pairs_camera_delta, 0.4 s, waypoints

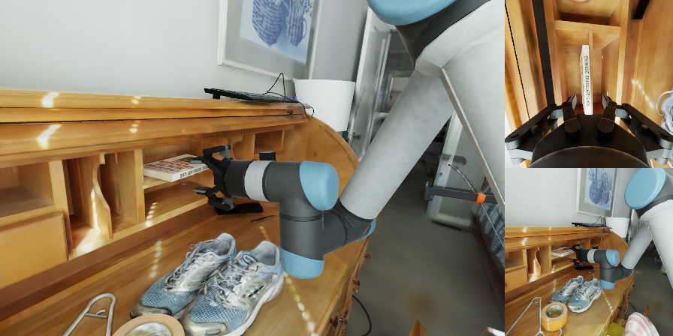R -119 17 584, -81 -4 58, 7 98 16, 55. Camera 430, 7 -96 -26

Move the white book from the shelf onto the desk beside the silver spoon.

position x=-23 y=-5 z=+10 grip=-5
